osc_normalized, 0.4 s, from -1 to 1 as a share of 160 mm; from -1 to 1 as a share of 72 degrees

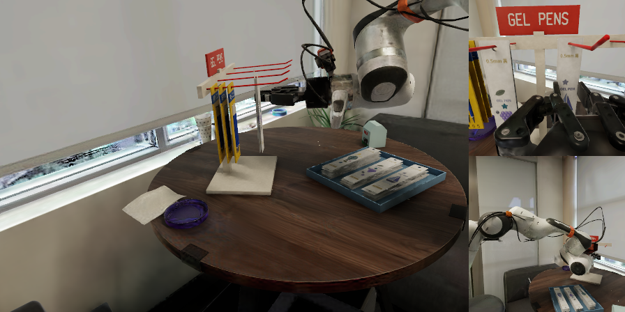R 819 28 207, 83 55 -1, 55 -83 -2, 32. Camera 302 626 386, 67 -63 -39, -71 -70 -9

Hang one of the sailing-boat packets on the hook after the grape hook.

[-0.002, -0.002, 0.000, 0.003, -0.001, 0.000, -0.06]
